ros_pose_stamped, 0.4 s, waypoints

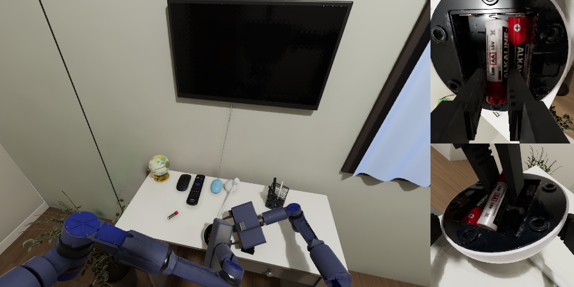R 464 -43 43, -11 93 -35, 85 27 45, 79. L 446 -5 56, 69 17 -71, -73 24 -64, 13. Base. Camera 40 -3 783, 80 -2 -60, -2 -100 1
right_pose: {position: {x: 0.4643, y: -0.0429, z: 0.0435}, orientation: {x: -0.377, y: -0.730, z: -0.472, w: 0.318}}
right_gripper: {position: 0.0792}
left_pose: {position: {x: 0.4460, y: -0.0053, z: 0.0557}, orientation: {x: -0.592, y: 0.709, z: -0.168, w: 0.344}}
left_gripper: {position: 0.0134}
base: {forward: 0.0000, left: 0.0000, turn_left: 0.000}

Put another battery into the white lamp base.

right_pose: {position: {x: 0.4603, y: -0.0414, z: 0.0425}, orientation: {x: -0.377, y: -0.730, z: -0.470, w: 0.324}}
right_gripper: {position: 0.0665}
left_pose: {position: {x: 0.4461, y: -0.0076, z: 0.0554}, orientation: {x: -0.592, y: 0.709, z: -0.169, w: 0.344}}
left_gripper: {position: 0.0284}
